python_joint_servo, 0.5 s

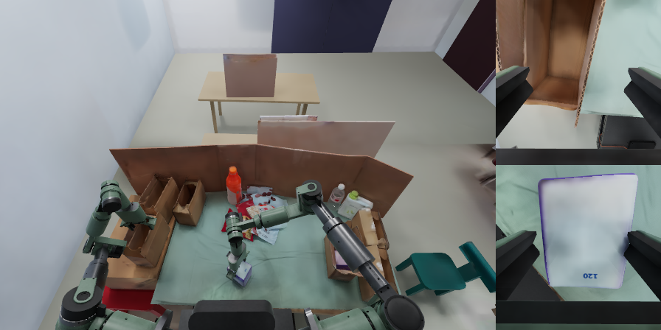R joints 0 99 -2 -78 89 77 43, 282 17 118, -1 0 -100, 84 -54 -1, 73. L joints 35 62 -79 -110 -72 142 -67, 414 457 270, 1 0 -100, 4 -100 1, 75. Camera -77 -31 1254, 67 0 -75, -1 -100 -1
right.servo_j([0.007, 1.720, -0.044, -1.354, 1.556, 1.343, 0.746])
right.gripper.move(0.073)
left.servo_j([0.603, 1.089, -1.375, -1.920, -1.254, 2.478, -1.167])
left.gripper.move(0.075)

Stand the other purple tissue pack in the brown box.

right.servo_j([-0.033, 1.725, -0.036, -1.345, 1.514, 1.350, 0.748])
right.gripper.move(0.033)
left.servo_j([0.603, 1.093, -1.373, -1.926, -1.256, 2.480, -1.176])
